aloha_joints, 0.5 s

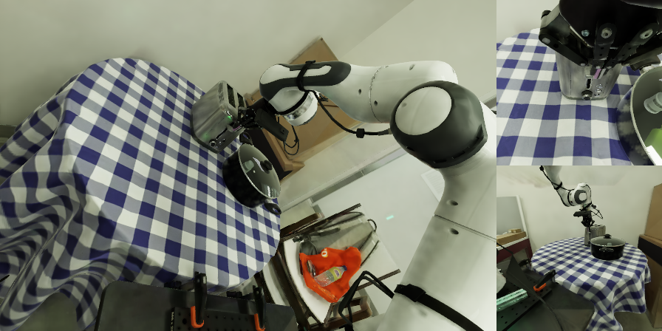R joints 18 38 -21 -100 18 147 -10, 720 -14 164, 20 -3 -98, -2 -100 2, 0. Camera 1 491 553, 64 -62 -45, -14 -67 73
[0.310, 0.670, -0.360, -1.737, 0.312, 2.561, -0.169, 0.00]

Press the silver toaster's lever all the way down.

[0.277, 0.725, -0.325, -1.700, 0.351, 2.595, -0.184, 0.00]
